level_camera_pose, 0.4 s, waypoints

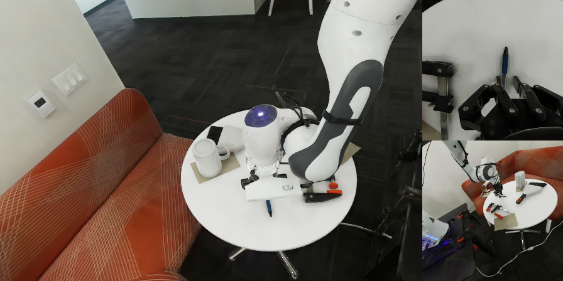R 40 691 383, 0 100 -1, -100 0 -3, 34. Camera 703, -14 72 68, 98 19 0
R510673346500600499400500497034

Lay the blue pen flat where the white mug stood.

R512672346500600500400500498000
